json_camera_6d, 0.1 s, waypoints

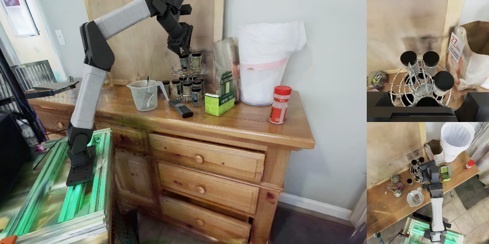R 0 -306 801, 44 19 88, 86 21 -47, 41. Camera 340, -7 -88 -47
{"arm": {"position": [0.000, -0.306, 0.801], "rotation": [0.271, -0.960, 0.067, 0.857, 0.209, -0.472], "gripper": 0.041}}

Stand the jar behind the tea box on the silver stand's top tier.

{"arm": {"position": [0.000, -0.304, 0.798], "rotation": [0.268, -0.960, 0.080, 0.850, 0.196, -0.489], "gripper": 0.000}}
